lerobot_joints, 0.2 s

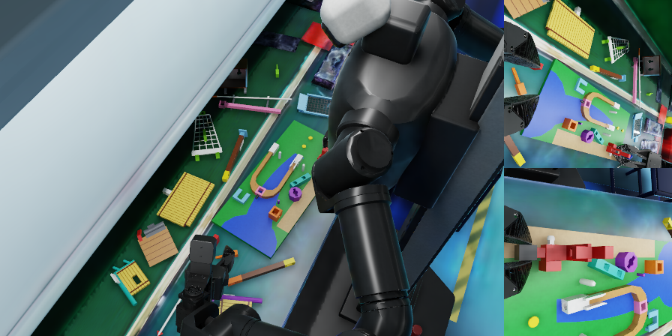R joints 46 -27 -7 -116 21 -8 64, 130 -172 26, 7 68 -73, 99 -11 -1, 18. L joints 61 51 38 -113 27 -9 -65, 233 324 190, 25 -78 -57, -95 -31 0, 30. Camera -68 731 1265, 26 -50 -83, -89 -46 0
{"right_j1.pos": 46.2, "right_j2.pos": -27.4, "right_j3.pos": -6.7, "right_j4.pos": -116.3, "right_j5.pos": 20.6, "right_j6.pos": -7.9, "right_j7.pos": 64.4, "right_grip.pos": 19, "left_j1.pos": 61.5, "left_j2.pos": 50.8, "left_j3.pos": 38.3, "left_j4.pos": -113.1, "left_j5.pos": 26.7, "left_j6.pos": -9.2, "left_j7.pos": -64.7, "left_grip.pos": 33}

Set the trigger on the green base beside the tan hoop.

{"right_j1.pos": 46.1, "right_j2.pos": -27.4, "right_j3.pos": -6.8, "right_j4.pos": -115.9, "right_j5.pos": 20.5, "right_j6.pos": -8.5, "right_j7.pos": 64.1, "right_grip.pos": 32, "left_j1.pos": 61.5, "left_j2.pos": 50.8, "left_j3.pos": 38.3, "left_j4.pos": -113.1, "left_j5.pos": 26.7, "left_j6.pos": -9.2, "left_j7.pos": -64.7, "left_grip.pos": 32}
